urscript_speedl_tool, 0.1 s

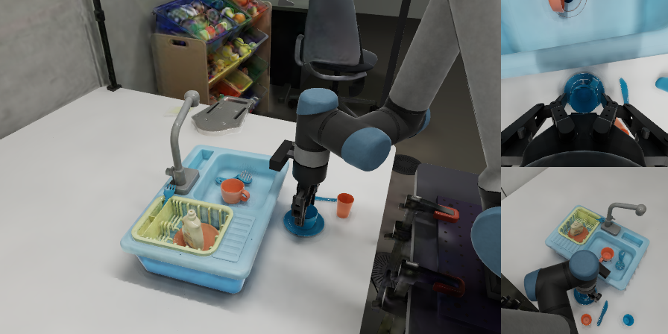R 130 599 645, 0 100 0, 43 0 90, 70. Camera 642, 0 59 81, 100 0 0

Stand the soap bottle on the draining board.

speedl(in_tool([0.001, 0.000, -0.033, 0.00, 0.00, 0.00]), a=5)
rq_move(46)
